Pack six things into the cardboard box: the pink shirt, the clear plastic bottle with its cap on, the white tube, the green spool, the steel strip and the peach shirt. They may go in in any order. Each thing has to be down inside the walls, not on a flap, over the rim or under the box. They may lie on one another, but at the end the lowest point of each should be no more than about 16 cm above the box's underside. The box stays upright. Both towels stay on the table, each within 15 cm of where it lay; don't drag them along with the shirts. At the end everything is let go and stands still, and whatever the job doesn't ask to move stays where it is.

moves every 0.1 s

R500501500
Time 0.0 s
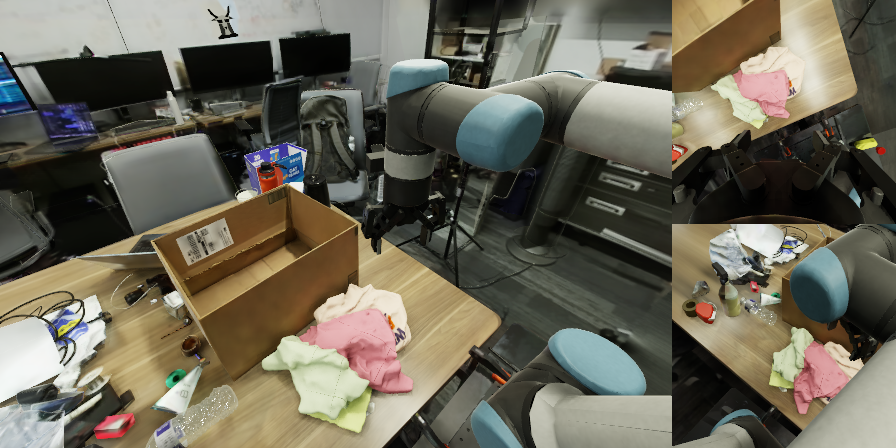C536 R525593358500600501598500521085

R500503500500502499500
R501506499499504499500
R501511498498507497500
R501515497497509497500
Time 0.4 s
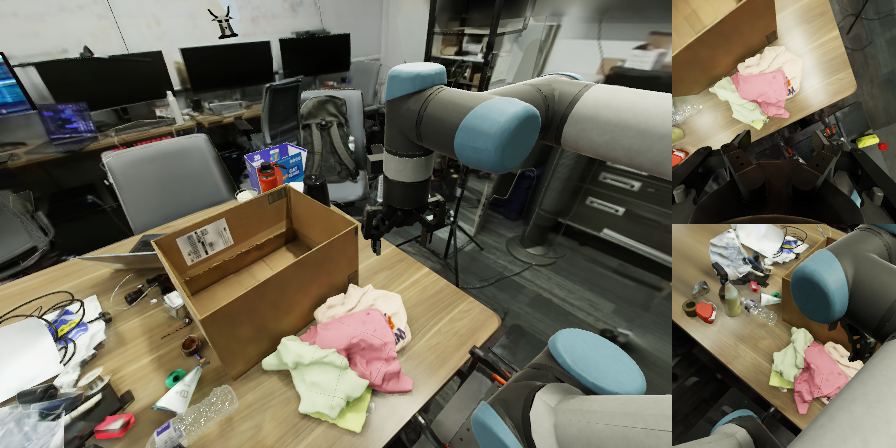C536 R526595358502600500599498515085

R502519497497511495500
R503523496497513495500
R503526495497515494500
R503528494496517493500
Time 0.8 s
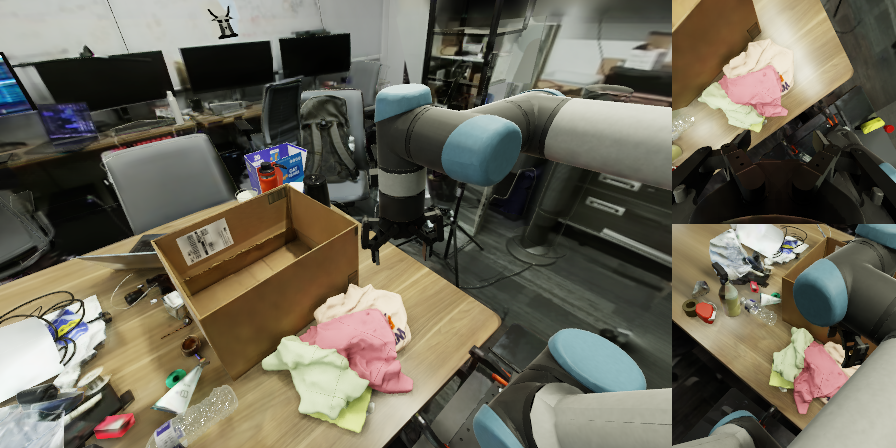C536 R526602357507600497600493499085

R504529493496518492500
R506531492497519491500
R507533491498520490500
R507534490498521489500
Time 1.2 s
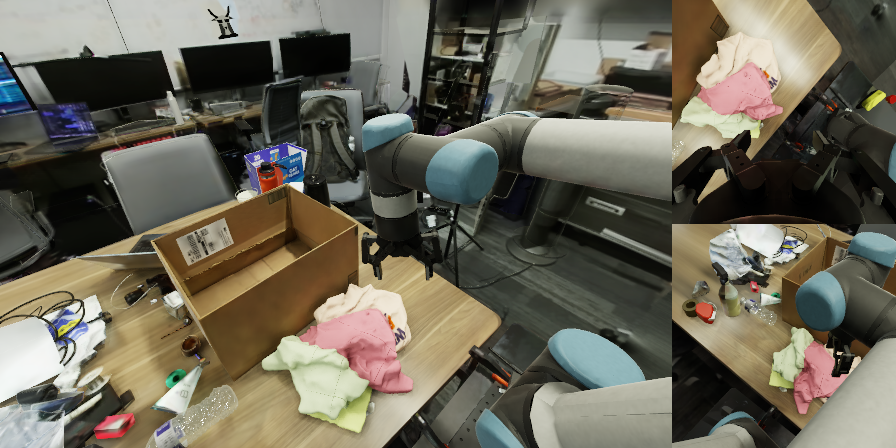C536 R528612355516598491595482475085

R508535489499522488500
R509535487500522487500
R511535486501522486500
R512535485502522486500
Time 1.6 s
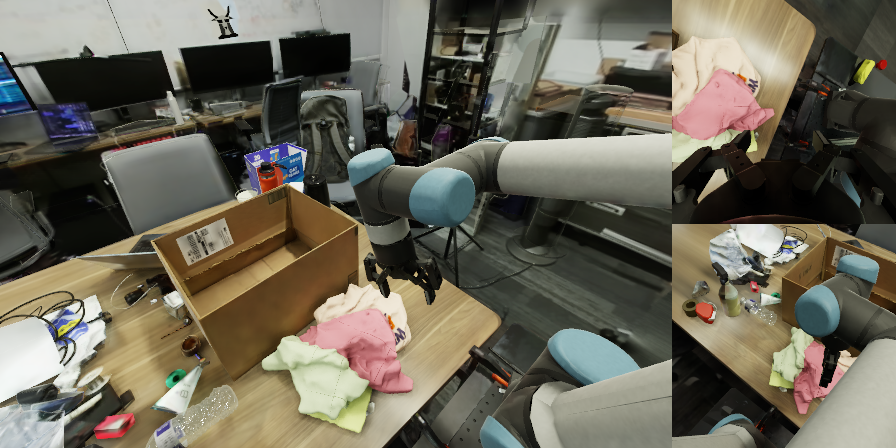C536 R531624351528595486581468450085

R514535484503523485500
R515534483504523485500
R516532483505522484500
R516531482506521484500
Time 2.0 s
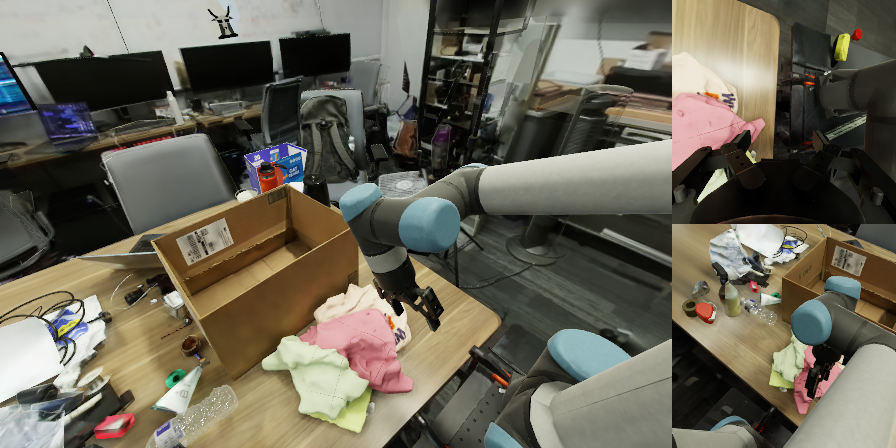C536 R536635346540590481556460428085

R517531482507521484500
R519529481508520484500
R520527481509519484500
R520525481509518483500
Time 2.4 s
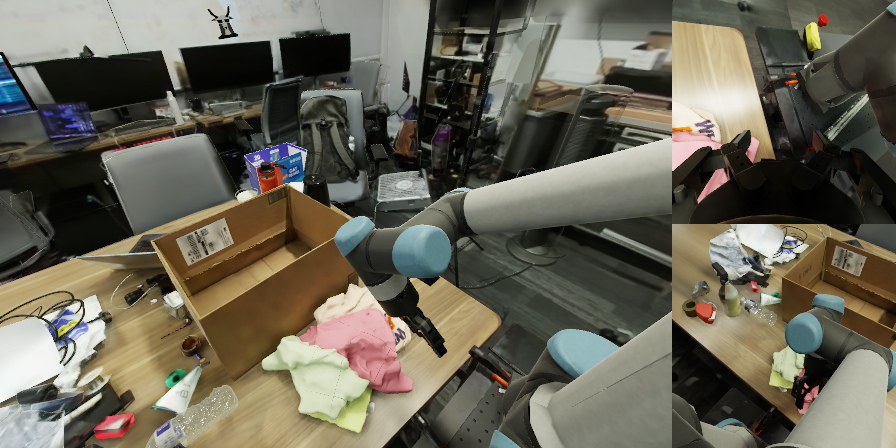C536 R542644340552583479528460413085

R520524482510517484500
R521522482511516484500
R521520483511515485500
R520518483511514486500
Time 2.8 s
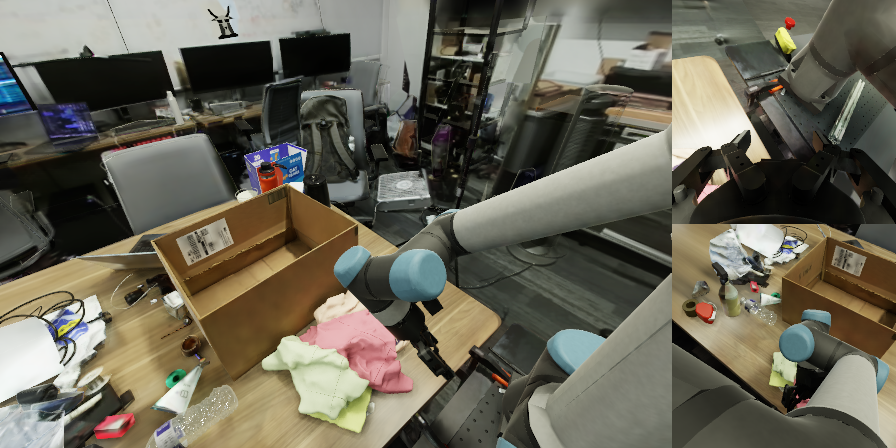C536 R549652334563575478502470404085

R520516484511512487500
R519514485511511488500
R519513486510509488500
R517511487509509489500
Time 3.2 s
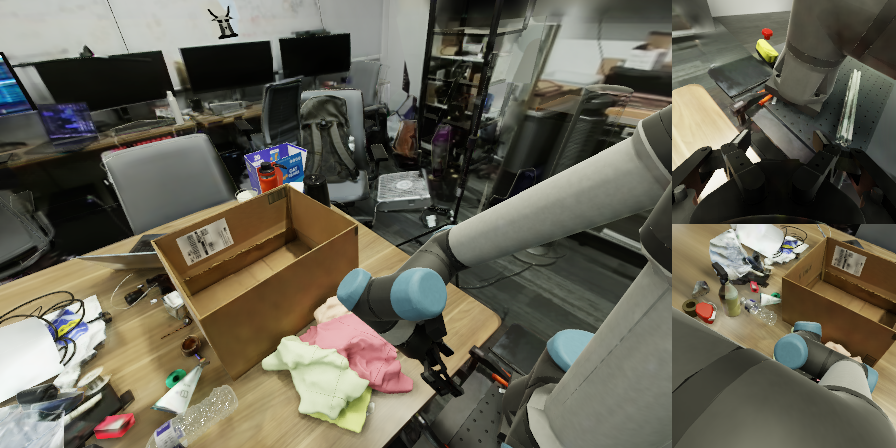C536 R554656330569569479487483402085

R516510488508507490500
R514508490508506492500
R513507491507504493500
R511505493505504494500
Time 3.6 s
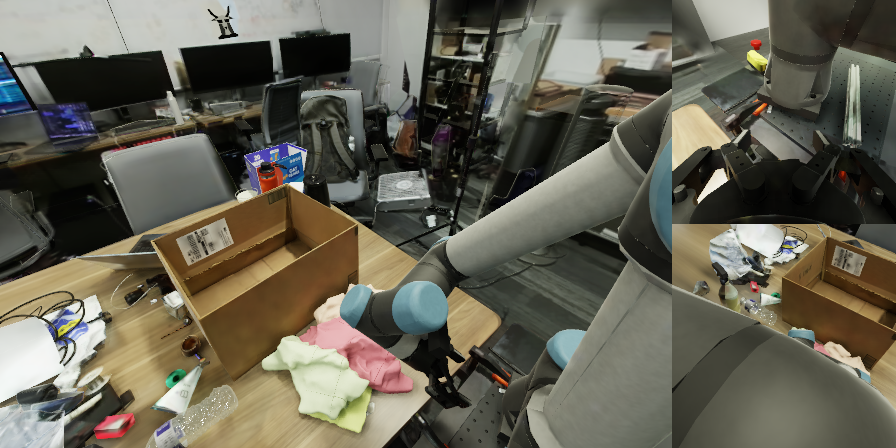C536 R559659327575563481478497403085

R509504494503503495500
R506502496502502497500
R504501496
R503501497
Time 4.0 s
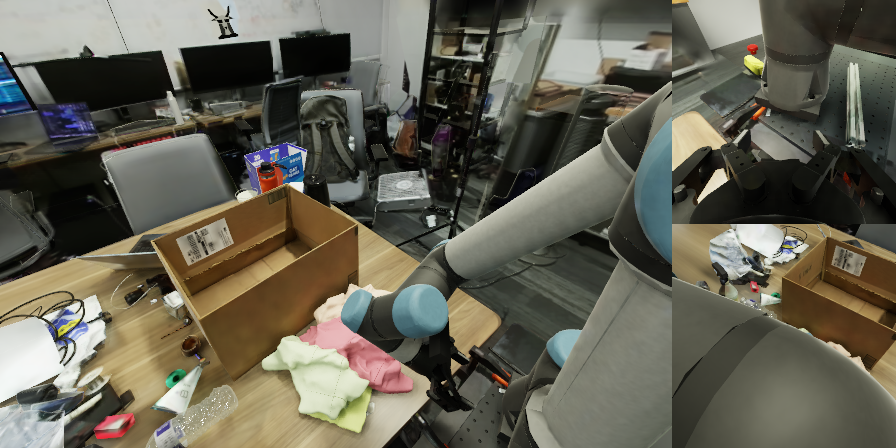C536 R560659326576562481475500403085

R503501497
R503501498
R502500498
hold
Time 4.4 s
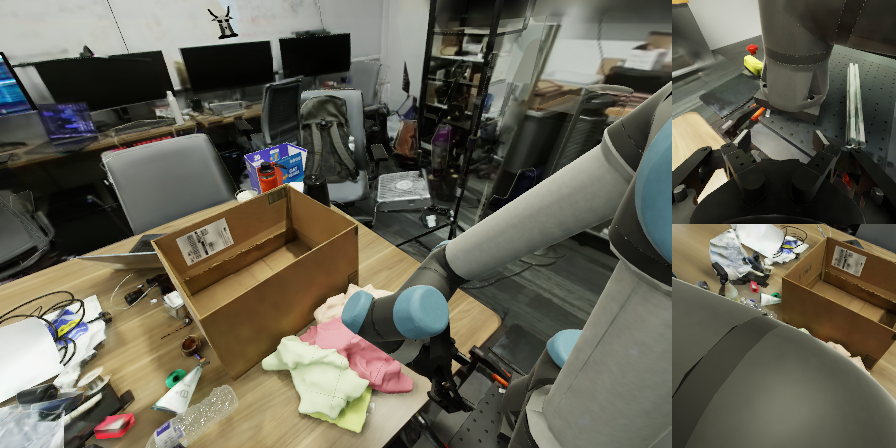C536 R561659326576562481475500403085

hold
hold
hold
R504502501499500498460
R507504502499500496460
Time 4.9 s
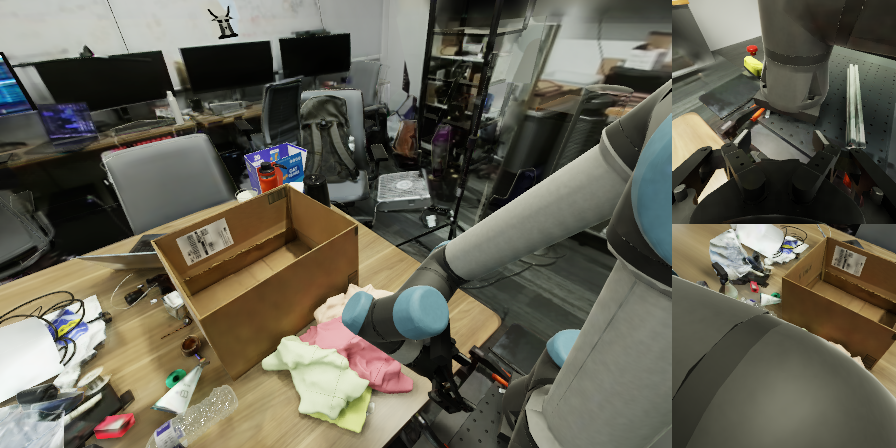C536 R562660326577560480475500403077

R511506504498500493460
R512507506498500492460
R510506505498500493460
R510506505498500493471
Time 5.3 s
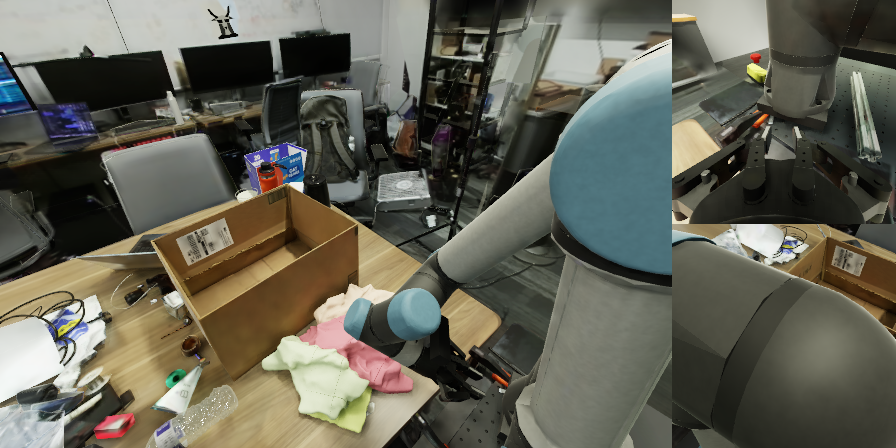C536 R566662327582553479476500403023

R510506506498500492484
R510505506499500493500
R509505506499500494500
R509505505499500494500
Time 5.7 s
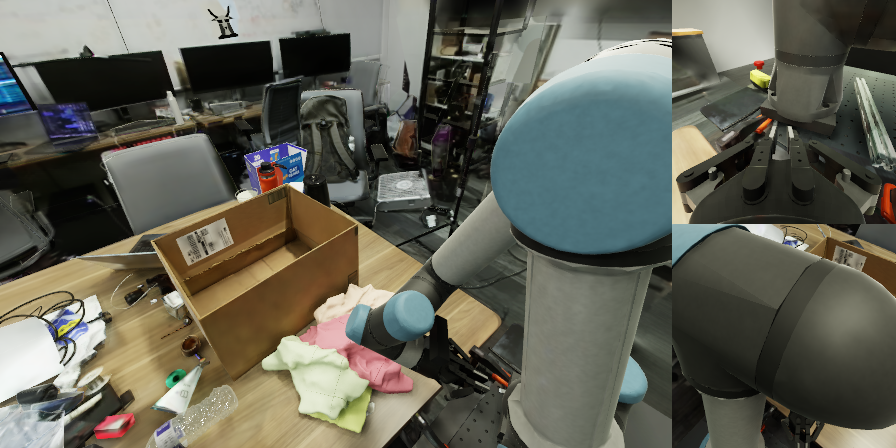C536 R569664329587545478476500403015

R510506505498501493500
R508505504499500494500
R508505504499500496500
R507505504499500496500
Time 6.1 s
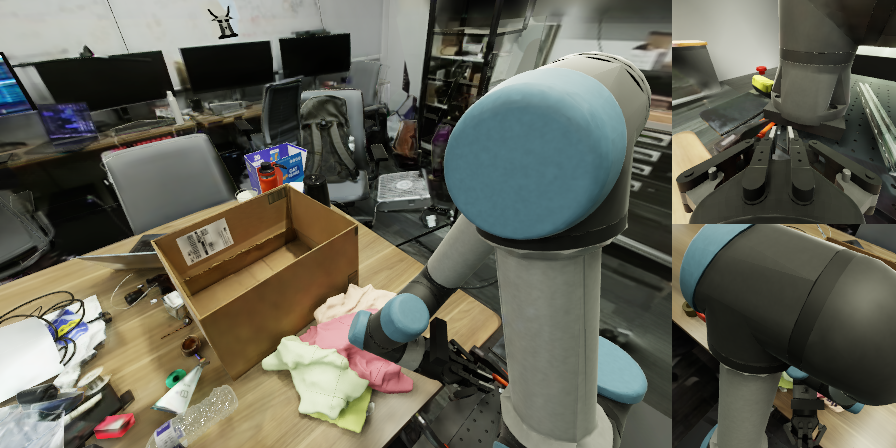C536 R573666330590538478476500403015

R507504503499501497500
R504503502
R504502501500500499500
R504503501
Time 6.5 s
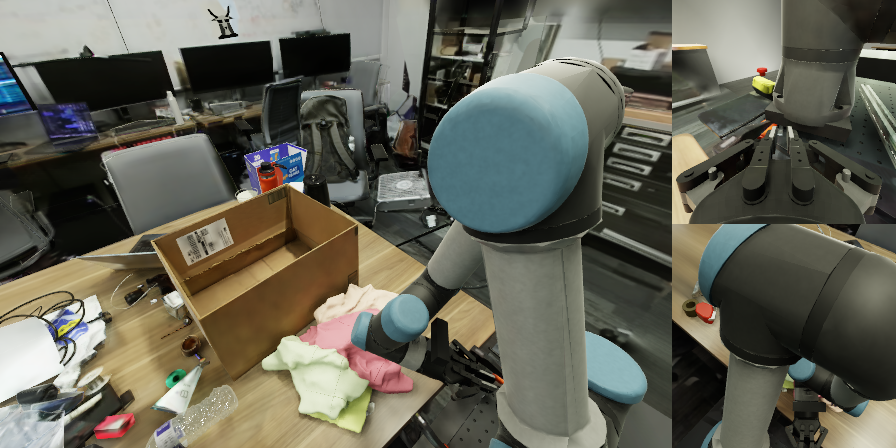C536 R574667330590536477475500403015

R505503500500500498500
R505503500
R504503500
R504503501
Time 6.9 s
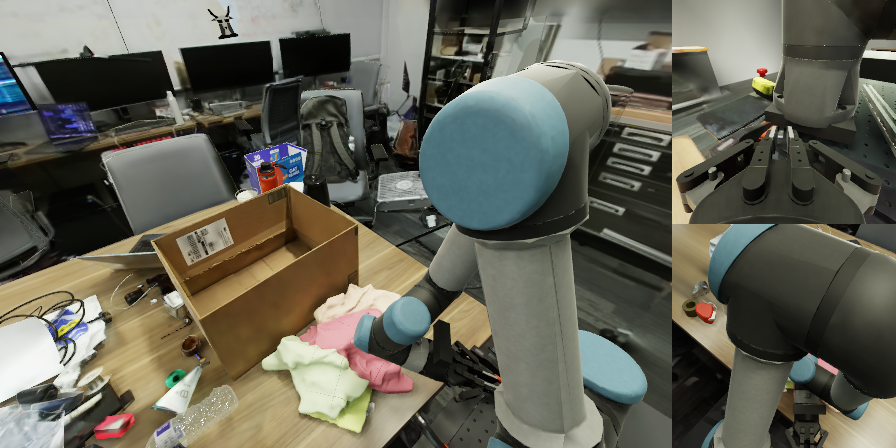C536 R576668330591535477475500403015

R503502501
R503502500
R502501500
R502502500
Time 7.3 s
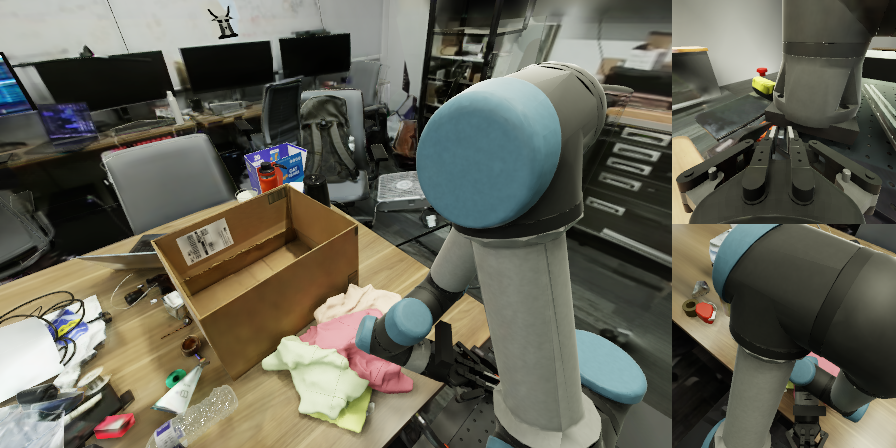C536 R577668330591535477475500403015

R502501500
R503502500
R503501500
R503502500
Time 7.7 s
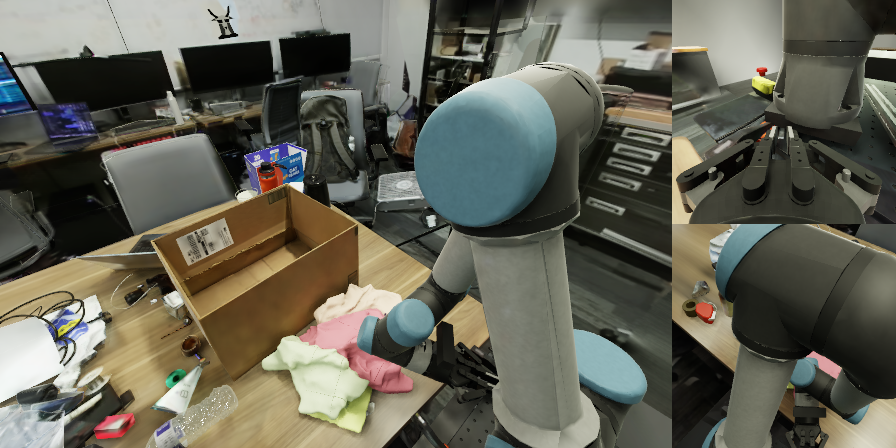C536 R578669330591535477475500403015

R502501500
R502502500
R502501500
R503502500
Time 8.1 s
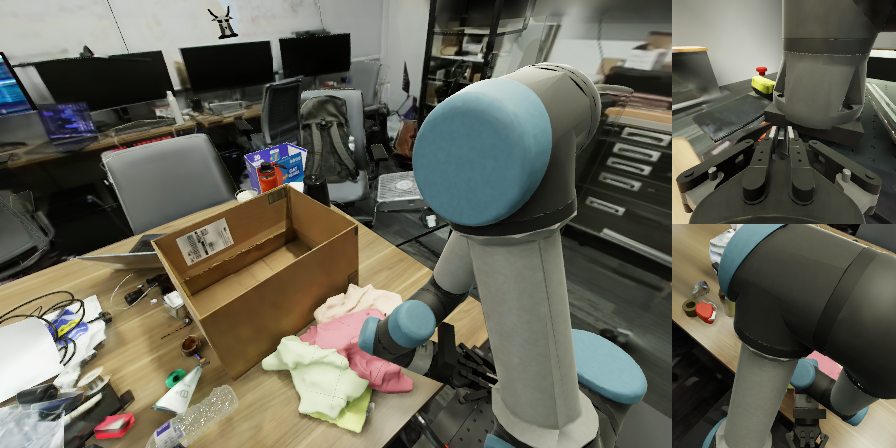C536 R578669330591535477475500403015

R503502500
R502501500
hold
hold
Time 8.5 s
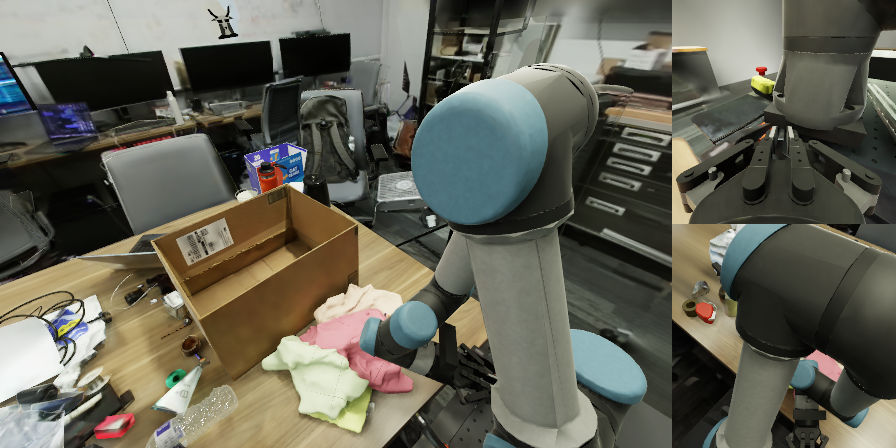C536 R579670330591534477475500403015

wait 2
R500500500499501498500
R501501500499502497500
R501501501498504496500
R501501501499505496500
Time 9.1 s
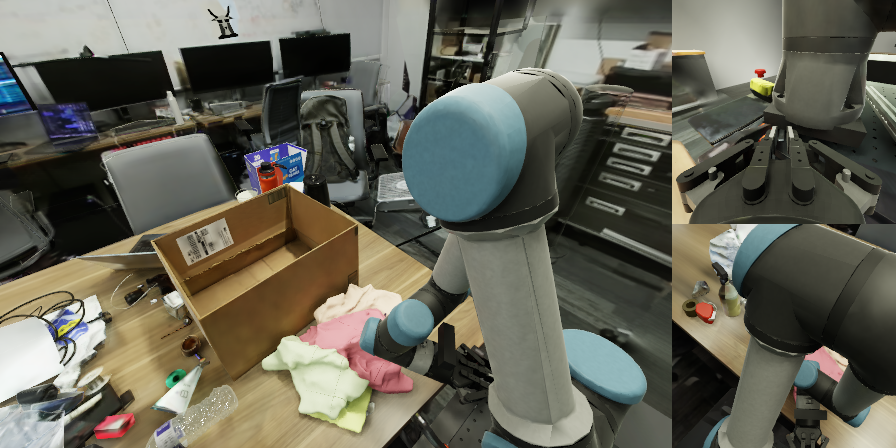C536 R579670330591531474473500404015

R501501501499505495500
R501501500499505495500
R501501501498505496500
R501501501499504496500
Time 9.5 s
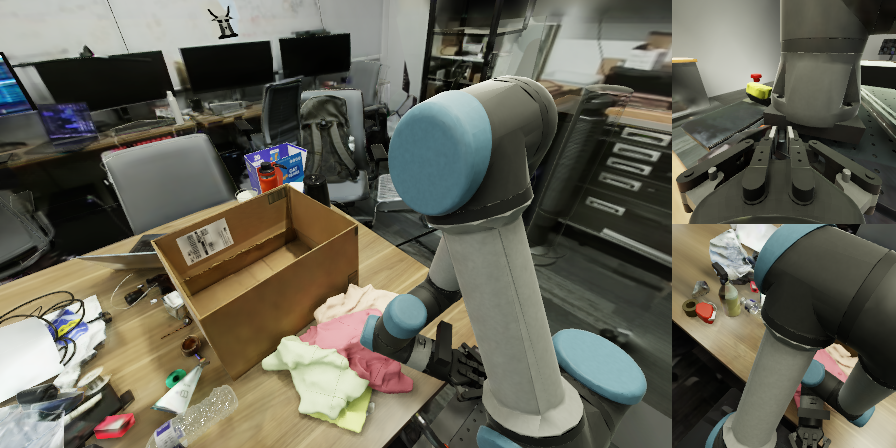C536 R580670330591525468467500406015

R500501500499502498500
hold
hold
hold
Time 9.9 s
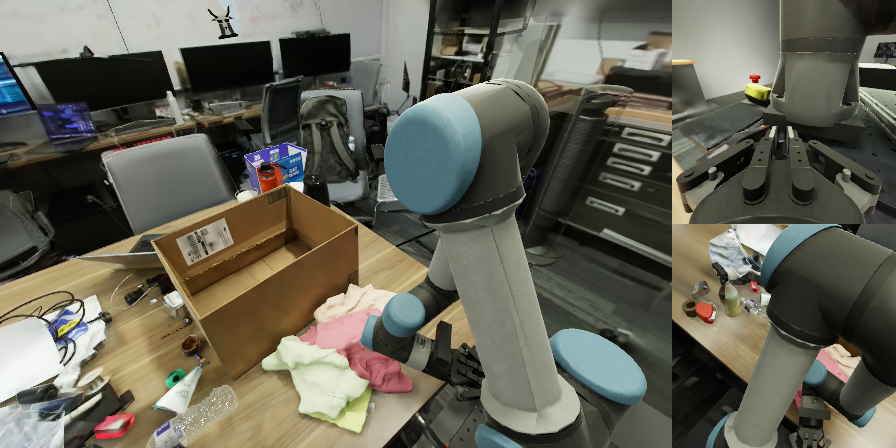C536 R580670330591524467466499406015

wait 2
R500501500
R501502500
R501502500
hold
R501501500
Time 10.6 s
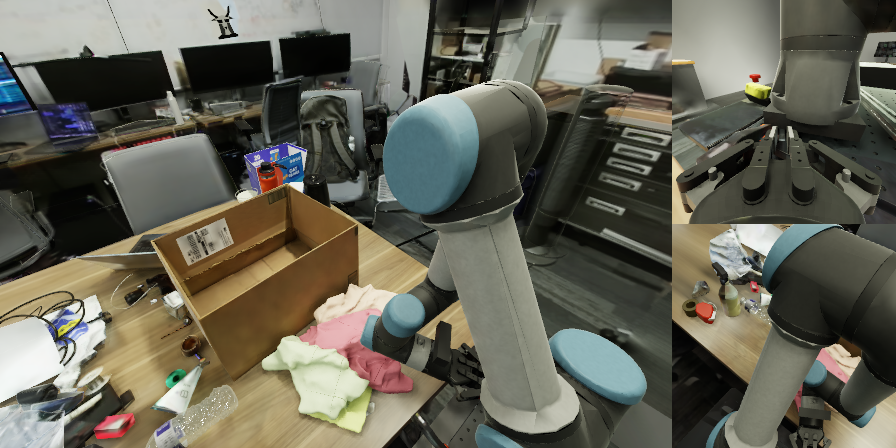C536 R580671330591524467466500406015

hold
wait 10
R500501500
R500501499501500501500
hold
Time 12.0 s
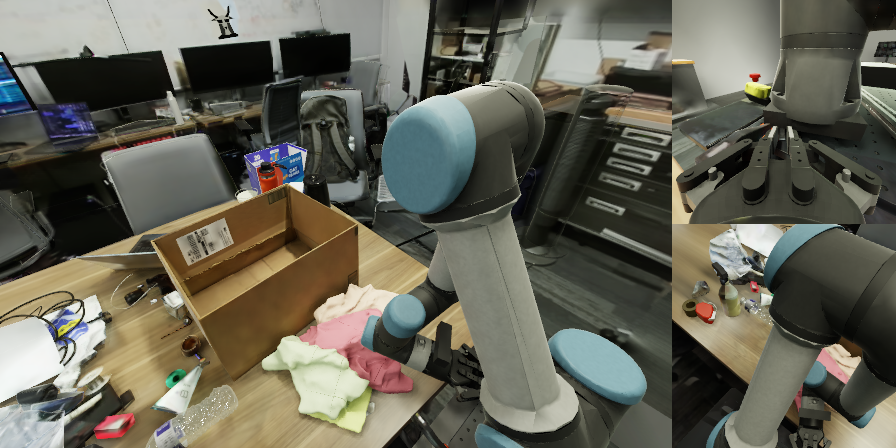C536 R580671330591524467466500406015

hold
R500500500500500500500
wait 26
R500500500500500500495
R500500500500500500495
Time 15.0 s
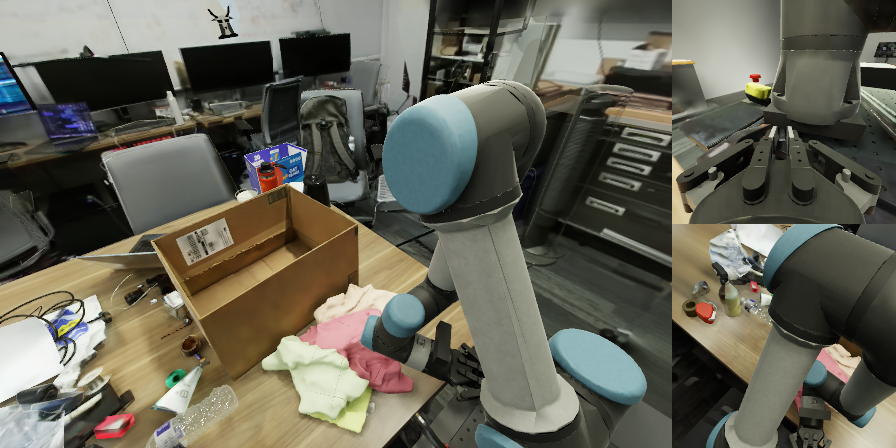C536 R580671330591524467466499406012

R500500500500500500495
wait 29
R499500500
R498500500
R497500500
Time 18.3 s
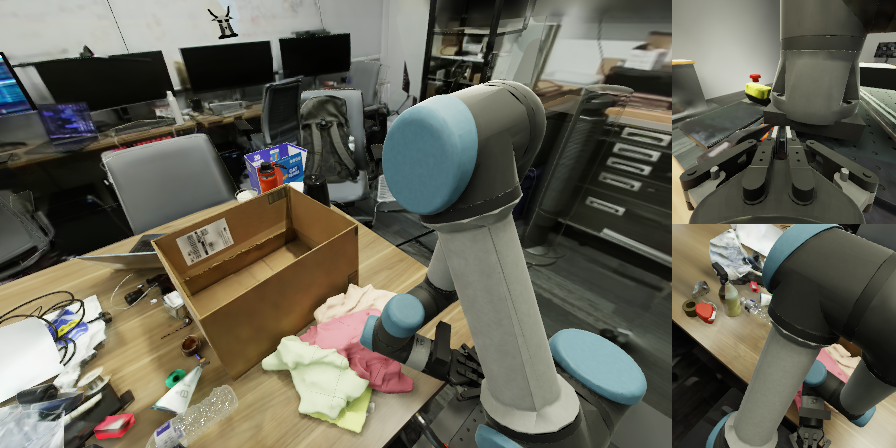C536 R580671330591524467466499406010

R497500501501500501500
R496500501
R496500501501500502500
R497500501
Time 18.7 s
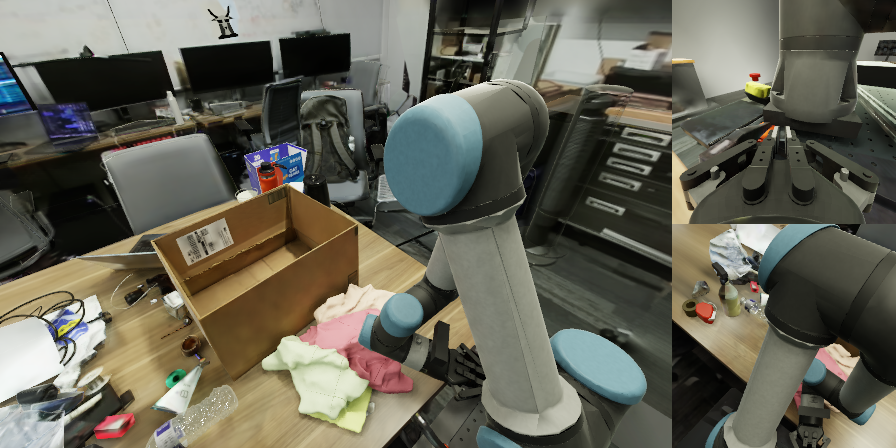C536 R579671330591526467466500406010

R497500501
R497500501
R497500501500500501500
R498500501
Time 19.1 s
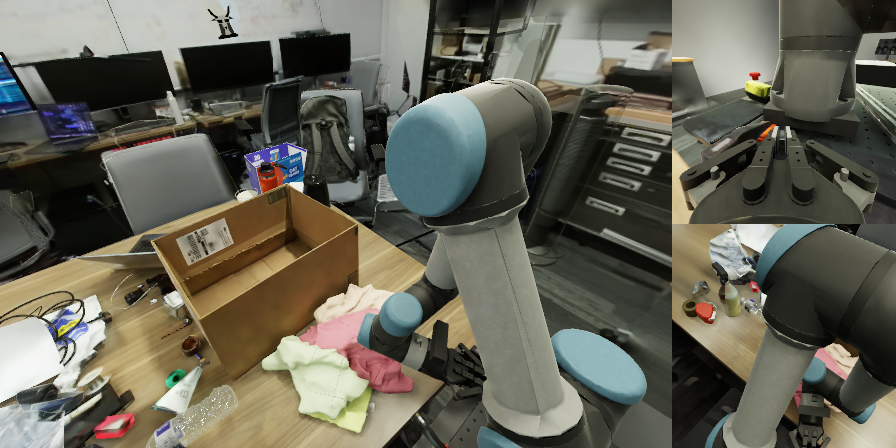C536 R578671330591526467466499406010

R497500501501500502500
R497500501
R497500501
hold
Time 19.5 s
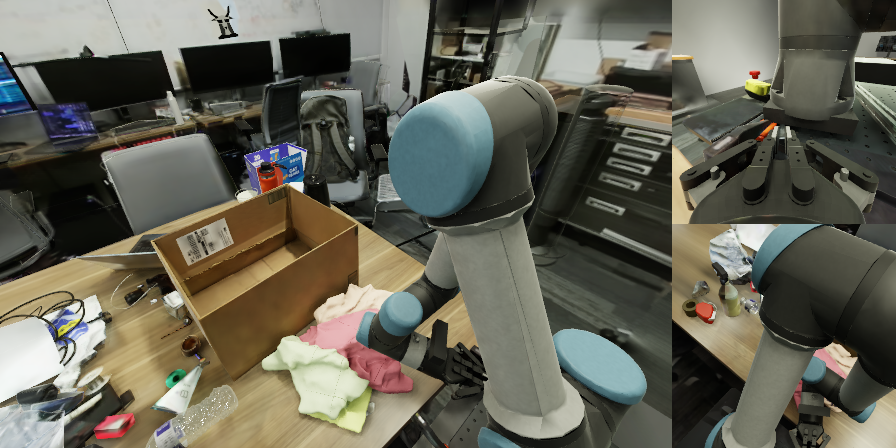C536 R577671331590528467466500406010

R498500501
R497500501500500501500
R497500501
hold
hold
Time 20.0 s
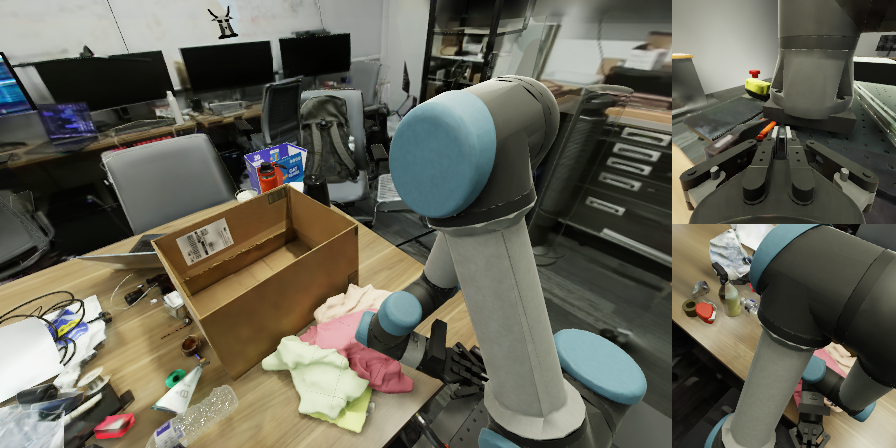C536 R576671331590529467466499406010

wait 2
R500500500500500500507
R500500500500500500507
R500500500500500500507
hold
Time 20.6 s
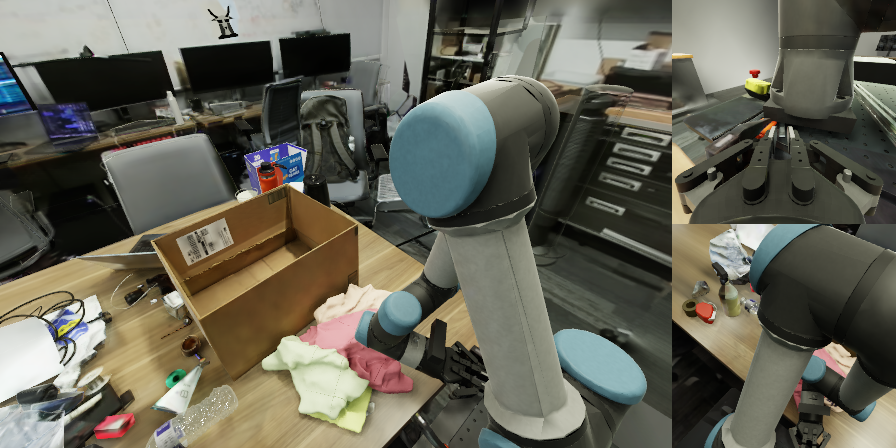C536 R576671331590529467466500406017

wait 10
R501500499501499501500
R502500499
R503500499
R503500499500499501500
R504500499
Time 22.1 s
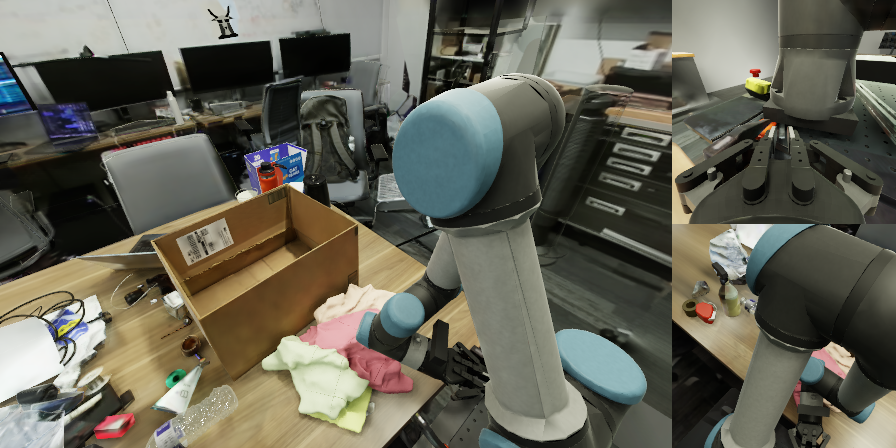C536 R577671330590530468467500406017

R503500499501499502500
R502500499
R502500499
R503500499
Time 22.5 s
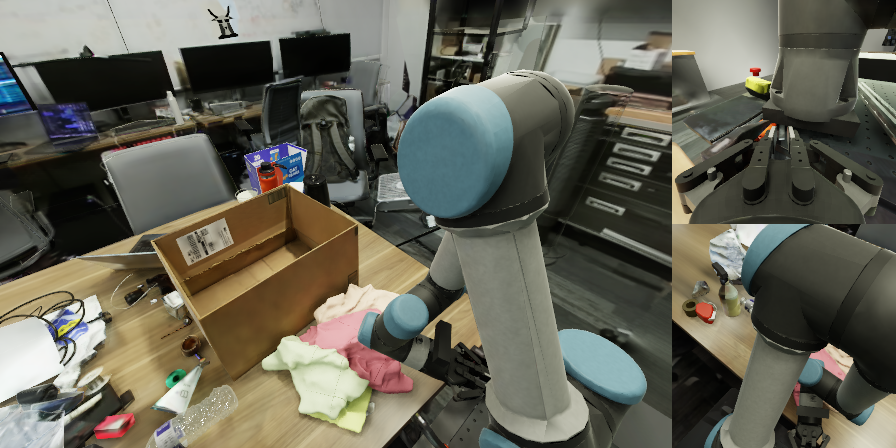C536 R578671330590532469468500405017

R503500499
R503500499
R502500499
R503500499
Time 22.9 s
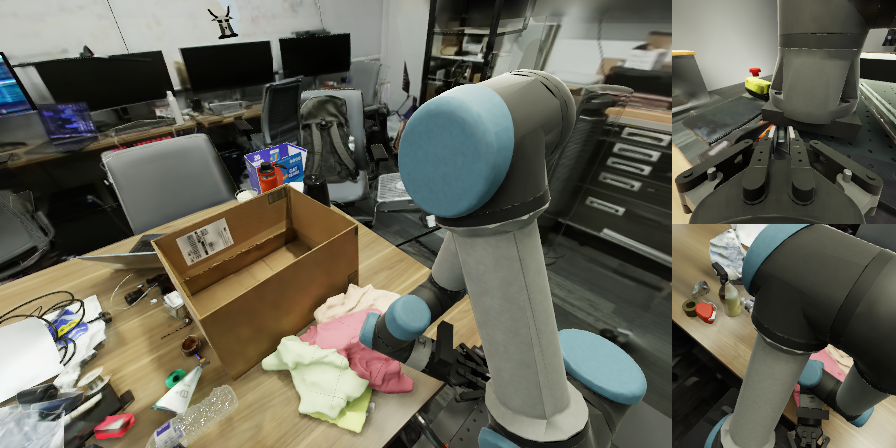C536 R578671330590532469468500405017

R503500499
R503500499
R502501500
R502501500
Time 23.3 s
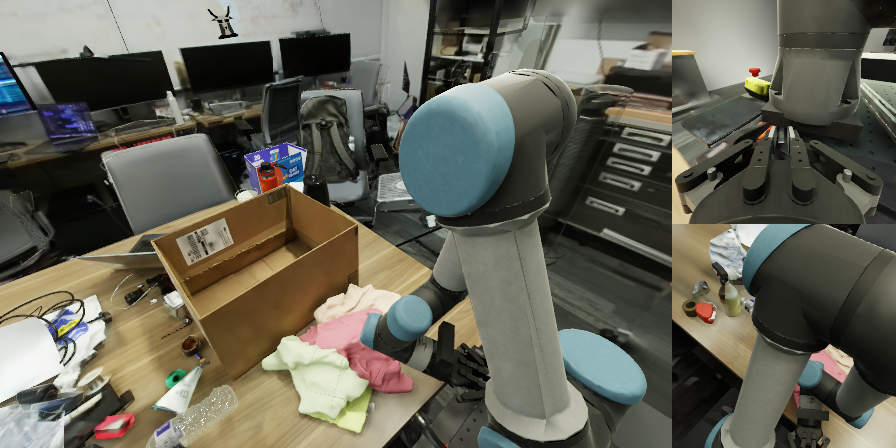C536 R579671329590532469468500405017

hold
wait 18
R500501500
hold
hold
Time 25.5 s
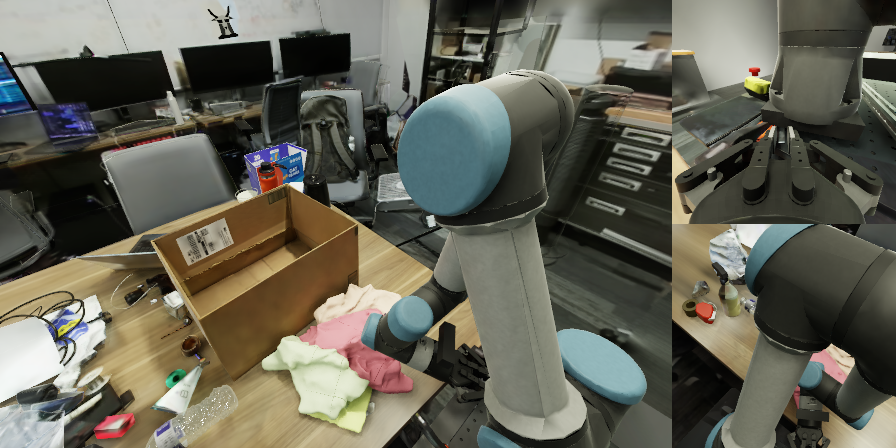C536 R579671329590532469468500405017

hold
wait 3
R500500500500500501494
R500500500500500501494
R500500500500500501494
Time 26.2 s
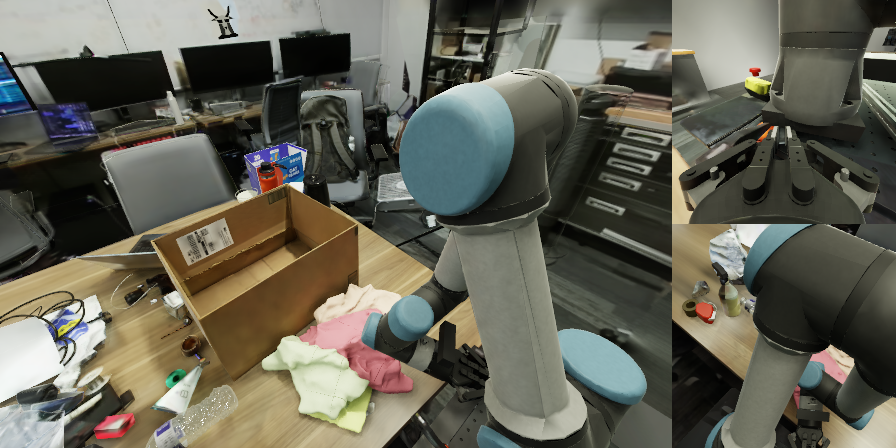C536 R580671330590532469468500405011

R498498501
R498499501
R498498502
hold
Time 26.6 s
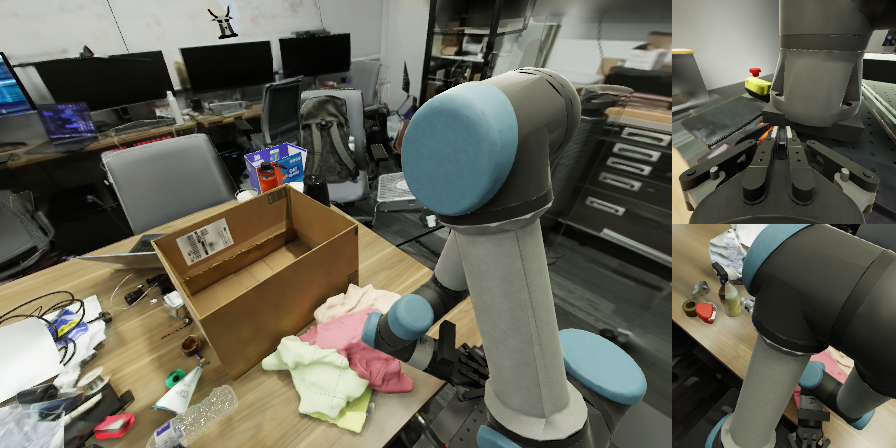C536 R579670330590532469468499405011

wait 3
R499500501500500500490
R499499501500500500490
R500499500500500500490
R500500500500500500491
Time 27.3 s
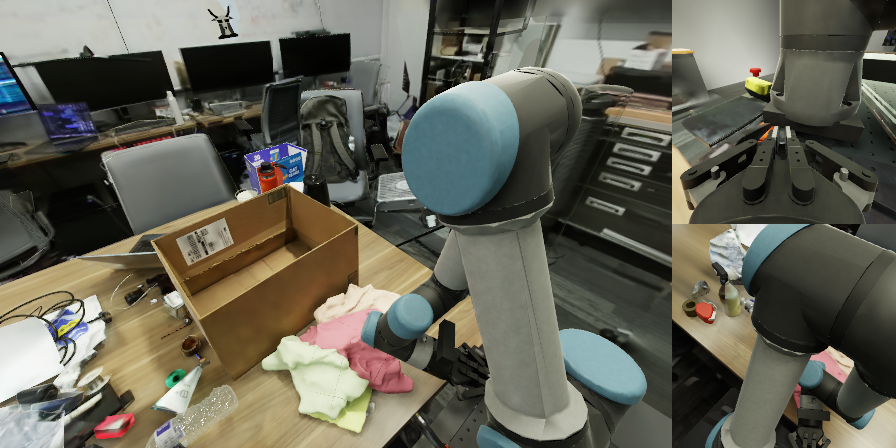C536 R579670330589532469468499405009

R500500500500500500491
R500500500500500500491
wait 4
R498499501
R495497502
R491497503
R489497504
R489498504
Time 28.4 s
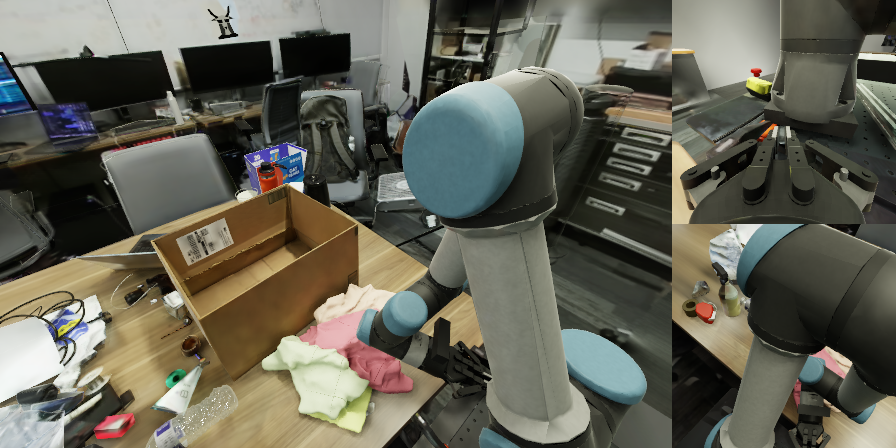C536 R576669331589532469467499405009

R490498504
R492499503
R492499503
R493499502
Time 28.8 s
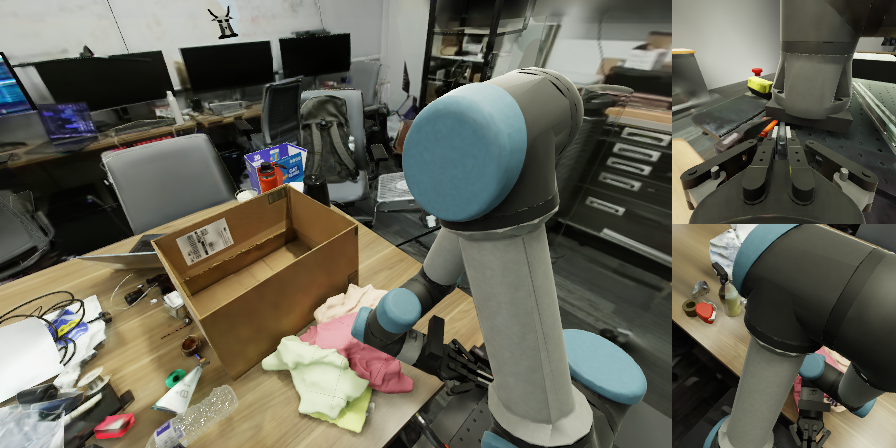C536 R573669332589533469467499405009

R493499502
R495500502
R494495502
R493491502
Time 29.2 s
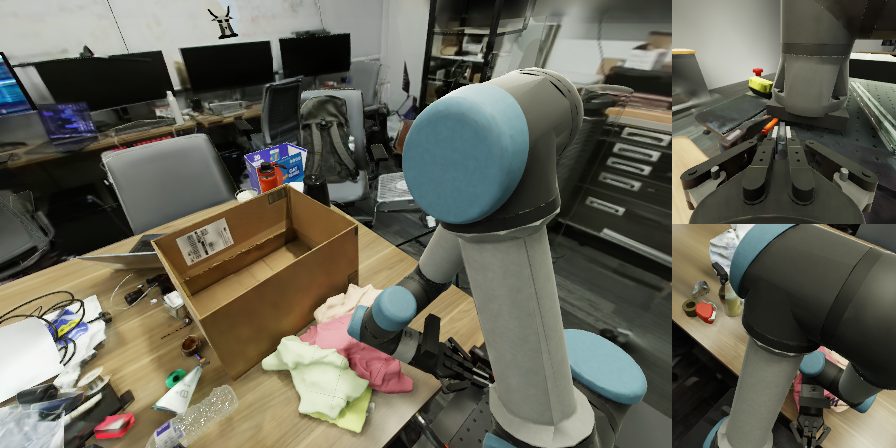C536 R571668333589532469467499405009

R493487502
R494487502
R497491502
R498496501
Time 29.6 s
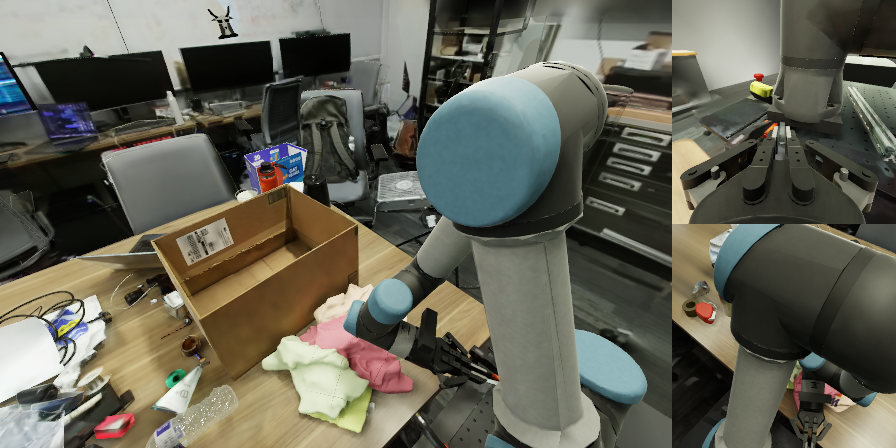C536 R570664333589532469467499405009

hold
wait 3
R489493511501498503491
R465472533502495509491
R437439555502491517491
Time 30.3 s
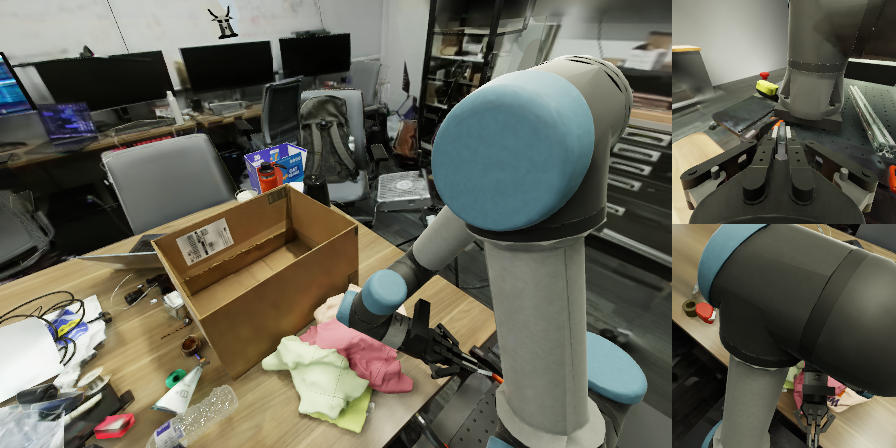C536 R562658340588538473471498404009

R425407559502488522491
R435395545502487521491
R459416525502490515491
R482457509501495507491
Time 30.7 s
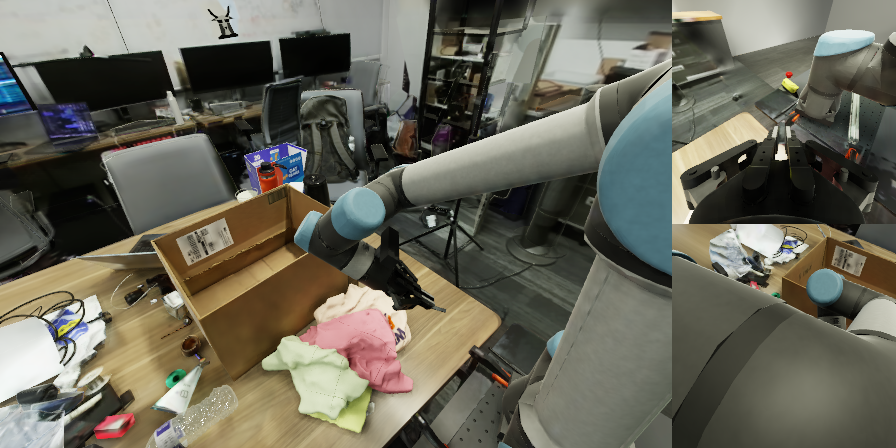C536 R542626355580558485485496401009

R495489502
hold
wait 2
R495499504499499501491
R481496514497497504491
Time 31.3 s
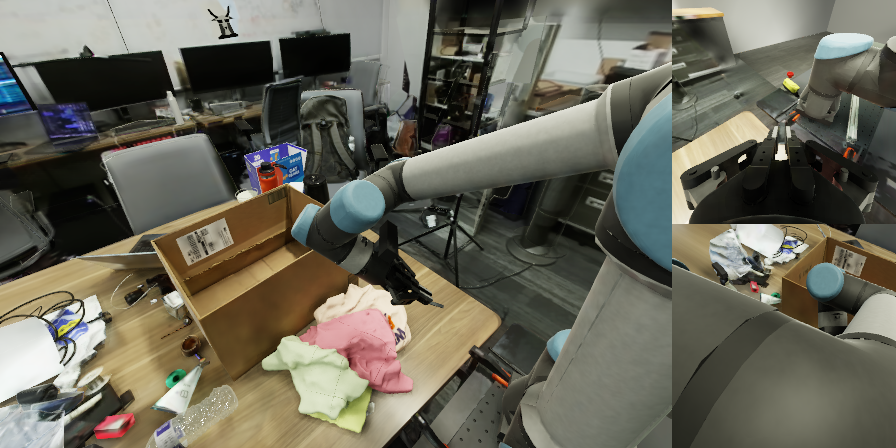C536 R540624356579560486486495401009

R462491529495495508491
R442487543493492512491
R428484554492489514491
R418482560491486516491
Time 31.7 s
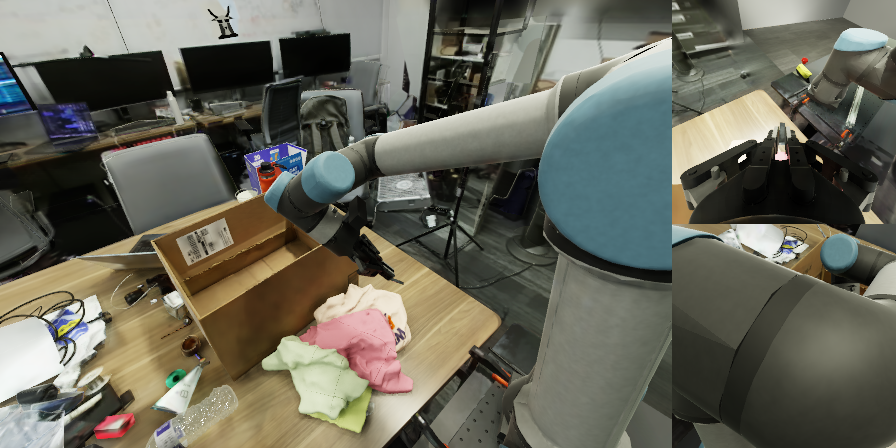C536 R519619371571570489498486401009

R413481563491484517491
R412481562492482518491
R416482558493482517491
R424483552494482515491
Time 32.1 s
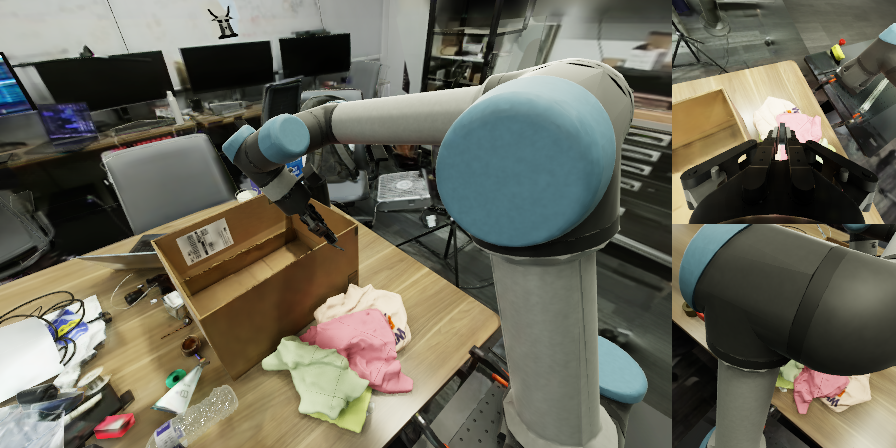C536 R488611393555583496524479405009

R436486543495484512491
R451491532497487509491
R469496520498492506491
R486501509499496502491
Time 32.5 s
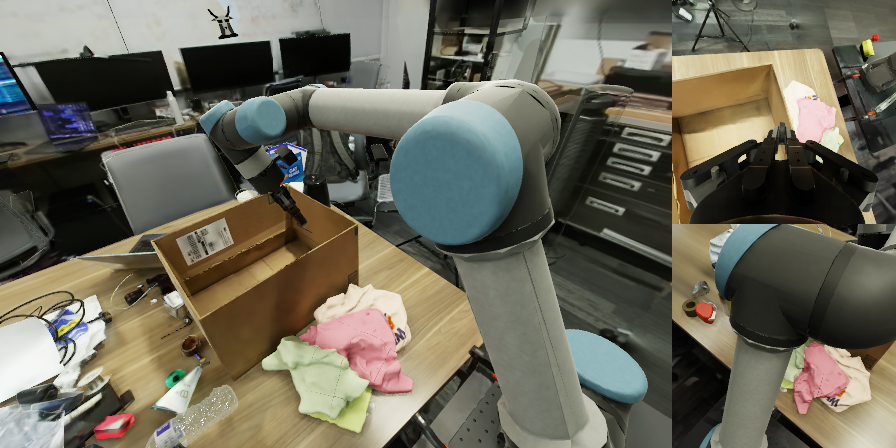C536 R472606404546589500540480410009

R496503503
R500505501
R499504501
R500505501
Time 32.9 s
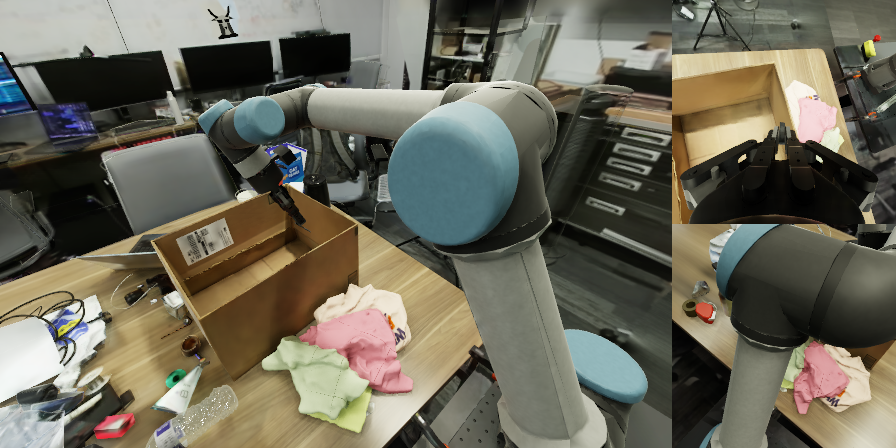C536 R472606404546589500540480411009

R500504501
R500503500
hold
hold
